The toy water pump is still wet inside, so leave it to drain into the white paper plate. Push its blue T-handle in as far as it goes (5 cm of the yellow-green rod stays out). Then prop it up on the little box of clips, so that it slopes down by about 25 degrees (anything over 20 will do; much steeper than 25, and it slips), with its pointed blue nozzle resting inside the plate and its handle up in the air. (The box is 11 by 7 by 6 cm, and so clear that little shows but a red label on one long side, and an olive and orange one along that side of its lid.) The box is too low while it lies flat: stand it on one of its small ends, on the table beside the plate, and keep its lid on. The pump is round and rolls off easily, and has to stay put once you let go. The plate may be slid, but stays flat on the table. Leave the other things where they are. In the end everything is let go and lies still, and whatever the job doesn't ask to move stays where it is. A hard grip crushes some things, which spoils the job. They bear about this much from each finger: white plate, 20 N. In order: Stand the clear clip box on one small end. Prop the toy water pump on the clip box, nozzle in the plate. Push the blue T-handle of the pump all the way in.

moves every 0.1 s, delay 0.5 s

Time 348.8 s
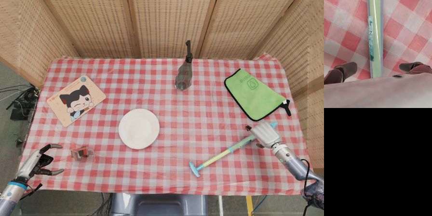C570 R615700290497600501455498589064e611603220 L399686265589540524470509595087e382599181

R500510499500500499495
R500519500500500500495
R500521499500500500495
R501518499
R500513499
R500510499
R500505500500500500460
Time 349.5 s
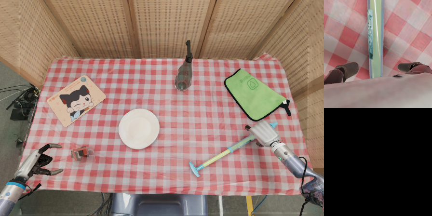C570 R616703291500600500454500589059e610606221 L399685266589540524470510595087e381598181

R500502499500500500460
R501500499500500500475
R501500499500500500480
R501500499500500500480
R500500499500500500480
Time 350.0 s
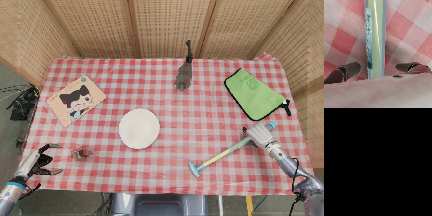C570 R616710291500600500454500589041e607616220 L399685266589540524470510595087e381598181

hold
hold
hold
hold
R498492500
R497484500
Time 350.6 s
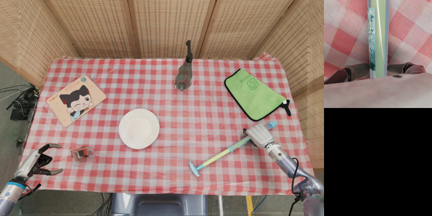C570 R616711291500600500454500589025e607615220 L399685266589540524470510595087e381598181

R485473505 L500496504498501504500
R473467506 L500492508496501507500
R452467506499500504490 L503483514493501511496
R441470506498500505490 L499484515492500514500
R459482504499500504490 L507484511494500508500
R458486504499500505490 L515485509494500503494e497464531
R476493502 L509489507495499504495e497455544
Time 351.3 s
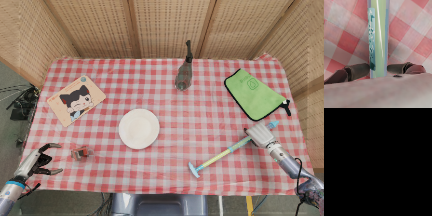C570 R613704291502600500454501589025e609606221 L399684266587544523470510595087e381596181

R456487505499499504490 L502484512494500512500
R448486505498500503490 L505485511491501515495
R427484506498499506490 L510479516491501516495
R428487505498499506490 L511481513491501516494
R429490504497499506490 L513481512492502516500
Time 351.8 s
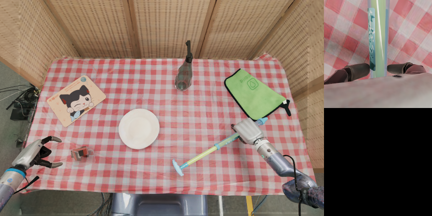C570 R592694292497600498454501589025e610591225 L401678272577562514470515594085e382585185

R429490505498498506490 L514482510492502516494
R428490505499498505490 L514484509492501515495
R429493505499499504490 L515486506492501515494
R427493505498499505490 L516487504492502515500
R428494505499499504490 L517489501492502515494
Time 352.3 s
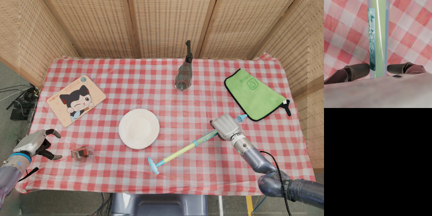C570 R565688294492600495453501588025e603587232 L404671276557582501467522592076e391562212

R429495506500498503490 L516490500492501515500
R429497505 L515491498493501514495
R430498505500499502490 L515492496493502514500
R438498504 L512494495494502512500
R446498504 L511496495495501510500
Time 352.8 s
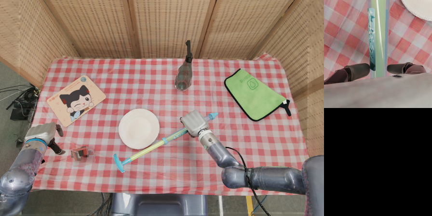C570 R531685297486599491452501588025e585588245 L410664278531594485462527589065e409552227

R461498504 L507497496497500507500
R471498502 L506498498498501505500
R486499501 L502498500
R493499500 L502499501
R498499501
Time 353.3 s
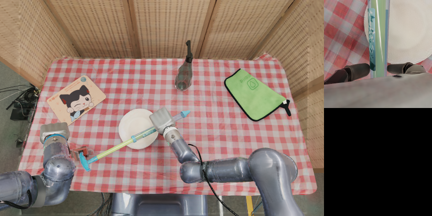C570 R500685299484598490451500587025e561592252 L416661275508596472458529586059e424552237

R498499501
R498499500
R498499500
R498499500
hold
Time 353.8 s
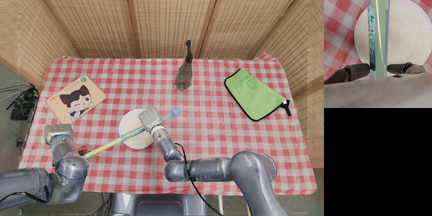C570 R491685300483598491451500587025e553593252 L418660274502595469457529585059e429552240

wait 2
L508502498500500500494
L515503496500500499494
L523508493500500499495
L526512490
L525519487
L520523487
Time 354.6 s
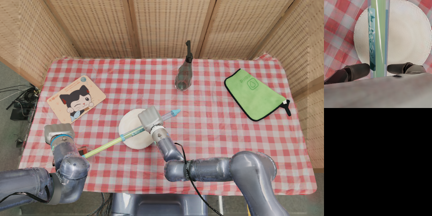C570 R490684300483598491451500587025e552593252 L418660274502595469457529585057e430553240

L512522489499501501495
L507519492499502500495
L502514495
L498510495
L498505497500500501460
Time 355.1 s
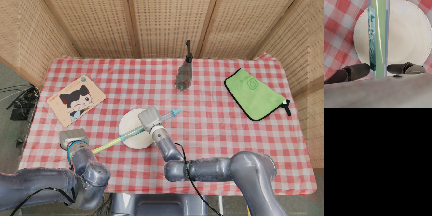C570 R490684300483598491451500587025e552593252 L430666270504595470456528585050e438558245

L498502499500500501460
L499501499500500500487
L499500499500500500487
L499500499499500500487
hold
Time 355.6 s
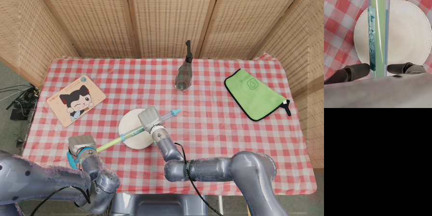C570 R490684300483598491451500587025e552593252 L433673267504595470457529586031e442565249

hold
hold
hold
R495500498 L496500498
R490500496 L492499498
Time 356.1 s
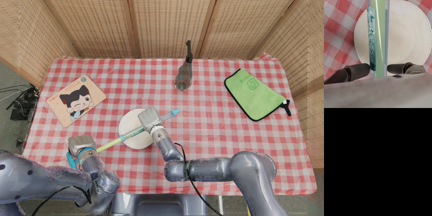C570 R490685300483598491451500587025e552593252 L432674267503595470457529586017e443566250

R479499493499500501490 L487498497499500502490
R471498490498500502490 L484497497
R457498484498499504490 L482495496499499503490
R449498480497498505490 L481494497498499504490
R445498478496497506490 L484495498497499505490
R445499477496497507490 L487497500497498506490
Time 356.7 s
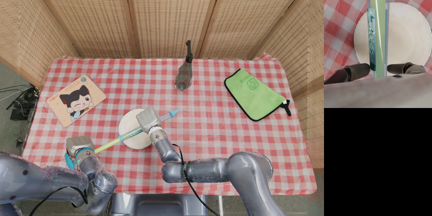C570 R487685299483598490451500587025e549593252 L430673266503595469457529585017e441565249

R445503477496497508490 L489502502496498507490
R446506477495498508490 L490506503496498507490
R457513482495498507490 L487510500497499506490
R468518486495499506490 L483512497497500505490
R480519490497499504490 L489515498498500502490
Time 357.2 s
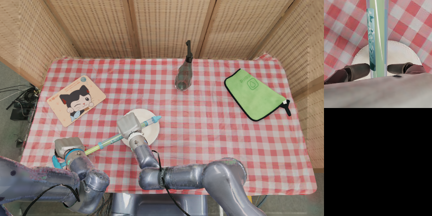C570 R466684291476596486449500586025e537596248 L421671264496594465453529583017e438564249

R488516493498499502490 L495515500
R494512495 L500513501
R495509495 L501510502
R496506496 L503507503
R497504496 L503505503
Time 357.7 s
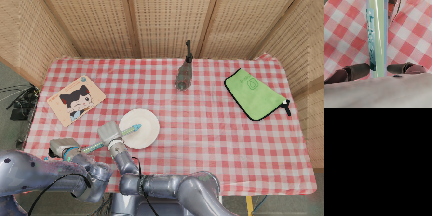C570 R446689284466592479448500585025e526605242 L412675262487590458447529579017e440570251

R497502497e495496498 L503503503
R497501497e496495499 L504502503
R498500497 L504501503
R498500497 L504501503
R498500497 L504501503
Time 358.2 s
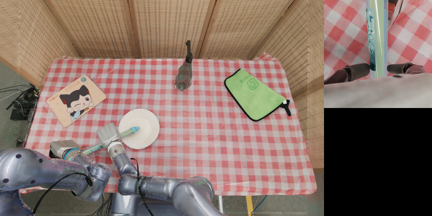C570 R444694283466591478448500585025e524609239 L411679262487590458446530579016e439575252

R498500497 L504501503
R498500497 L504501503
R498500497 L504501503
R498500496499499501540 L503501503500501500540
R497500496499499501540 L503501502500501500540
R498501497500499500529 L503501502501501500535
R501501500500500500508 L497499499500500501515
L497498499500500501508
R502501501 L498499499
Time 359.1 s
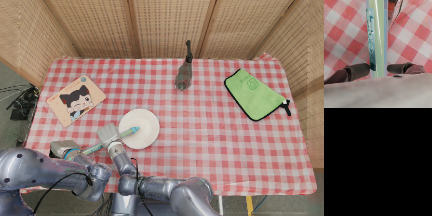C570 R444694283465591478448500585026e523609239 L411680262487590458446529579019e439575253

L498499499
hold
R505493502500500500506 L500491505500500500506
R511486503500500500506 L501482510500500500506
R528473508501501500510 L498471523502499497510
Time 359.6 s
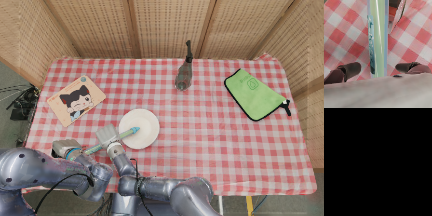C570 R443694282465591477446500584054e523608239 L412680263487590458448529580053e440575253

R541464508500501500509 L493463532504498495509
R550462507500501500511 L484465538508495491511
R552465504500500500509 L479473536509494487509
R556472498500500499511 L469481533509494488511
R558474495501500500508 L464486533509495489509
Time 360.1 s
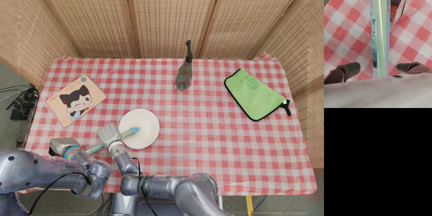C570 R447690283465591477446501584058e527604242 L411675265486589457448530580057e437571251

R546482493500500500508 L468492524505497493508
R535488493500500500506 L474495518503498496506
R517494495500500500505 L488500509502499498505
R507499499 L496500503
hold
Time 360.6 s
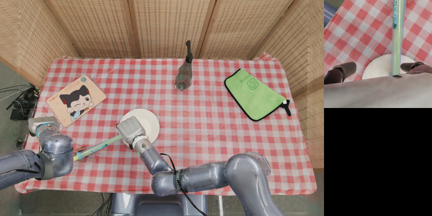C570 R472674284465591478447500584070e548588252 L401661282503594467448530580070e422557240

hold
hold
hold
hold
hold
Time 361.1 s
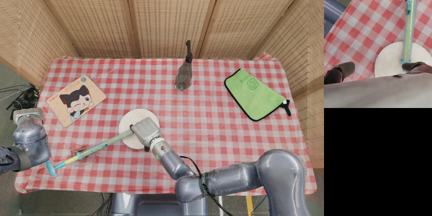C570 R483670282465591478447500585074e560582252 L392660288508595471447529580073e416556237

hold
hold
hold
hold
hold
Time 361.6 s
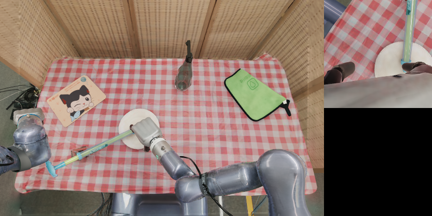C570 R483670282465591478447500585074e560582252 L392660288508595471447529580073e416556237

hold
hold
hold
hold
hold
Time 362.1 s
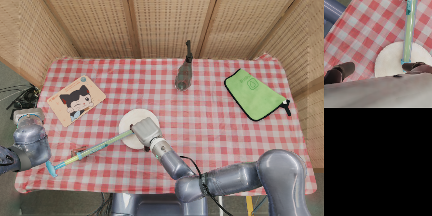C570 R483670282465591478447500585074e560582252 L392660288509595471447529580074e416556237

done
